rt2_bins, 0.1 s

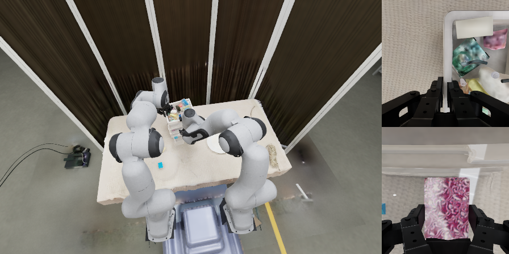R 531 31 94, 18 6 -98, 25 -97 -1, 52. L 624 182 227, 0 1 -100, 25 -97 -1, 5. Camera -195 40 1248, 56 -3 -83, -8 -100 -2

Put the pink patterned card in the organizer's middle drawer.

0 128 128 128 128 128 128 135 128 128 128 128 128 128 255
